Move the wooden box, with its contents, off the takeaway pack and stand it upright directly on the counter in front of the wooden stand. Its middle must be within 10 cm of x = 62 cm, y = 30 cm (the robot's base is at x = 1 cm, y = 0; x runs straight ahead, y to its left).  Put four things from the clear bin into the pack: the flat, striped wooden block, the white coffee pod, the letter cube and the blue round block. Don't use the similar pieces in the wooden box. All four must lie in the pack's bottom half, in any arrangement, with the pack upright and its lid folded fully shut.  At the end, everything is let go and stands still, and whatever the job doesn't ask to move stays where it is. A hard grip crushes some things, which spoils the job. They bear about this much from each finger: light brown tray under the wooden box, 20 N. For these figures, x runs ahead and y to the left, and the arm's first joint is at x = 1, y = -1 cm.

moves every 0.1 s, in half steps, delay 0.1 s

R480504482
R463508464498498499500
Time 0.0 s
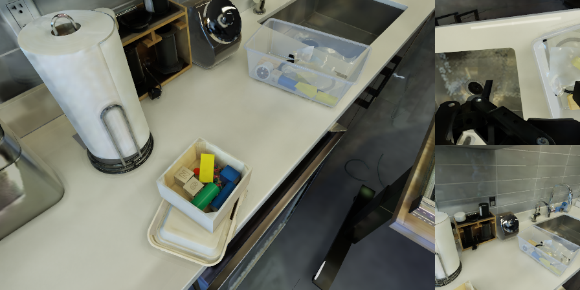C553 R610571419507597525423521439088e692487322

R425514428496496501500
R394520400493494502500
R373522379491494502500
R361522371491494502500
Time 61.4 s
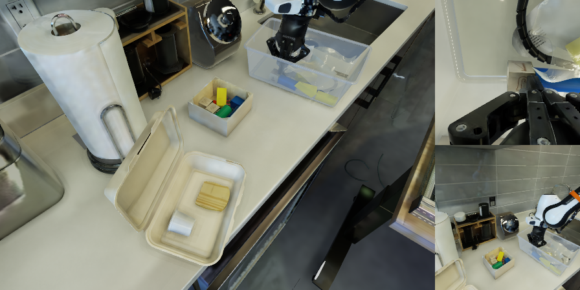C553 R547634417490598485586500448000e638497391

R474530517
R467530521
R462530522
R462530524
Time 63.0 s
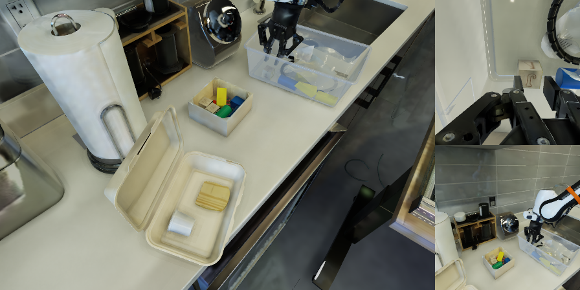C553 R541630424487598488584505445035e637498392

R498504493500506500508
R497504495
R497502497
hold
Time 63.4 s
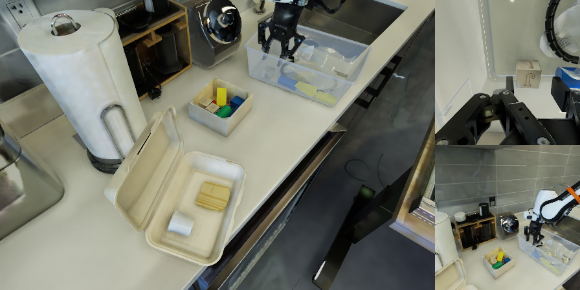C553 R541630423486598488583505444047e638498392

hold
hold
hold
R495516503
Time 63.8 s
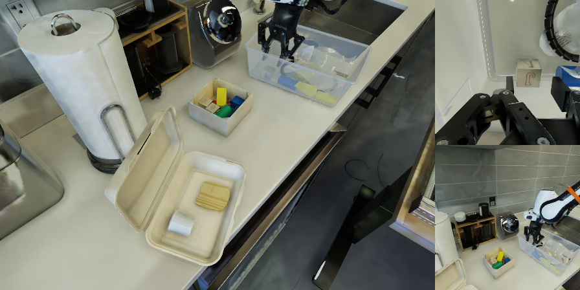C553 R541630423486598488582505443047e637498392

R490530505499500498500
R489544503
R489554503
R489558503
R491556503
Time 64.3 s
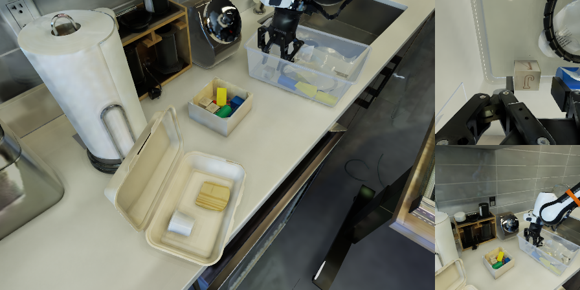C553 R541633422486598487581504442047e636499394

R492542506
R491530508
R492518512
R492514512
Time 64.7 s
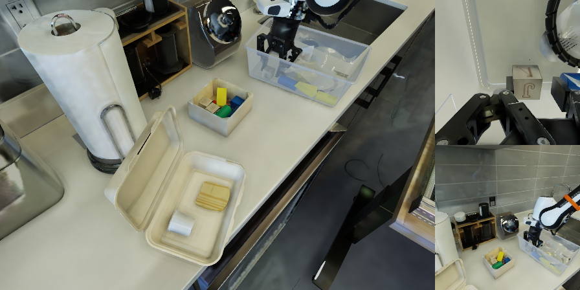C553 R541638421486598486581503442047e635502395

R492512512502498499460
R492512512502498499460
R490512512502498499460
R491510508502498499465
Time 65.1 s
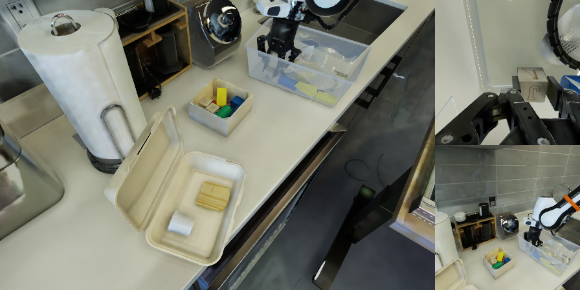C553 R540639422487598487582504442032e634502396

R494508505501500498471
R500508500499500498471
R504508499498500499471
R507508498
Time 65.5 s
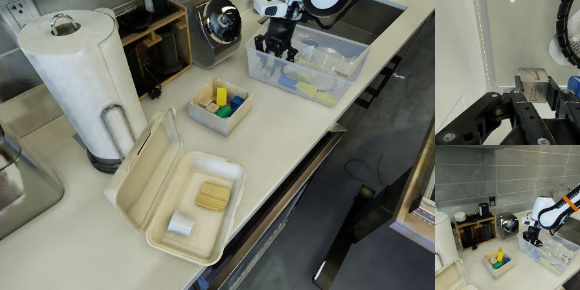C553 R539639423486598488582504443030e634502395

R507508498
R507508498
R507508498
R512486501
R515462506
R519414506
R524366505
R528320496
R534292485
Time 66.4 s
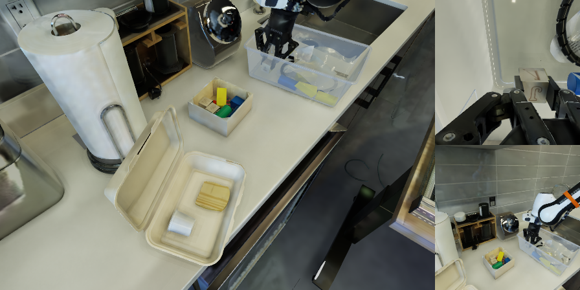C553 R538631425486598489581505441030e636500393

R525304445497506497490
R517326407497514497490
R498392360497528497490
R487452327497540495490
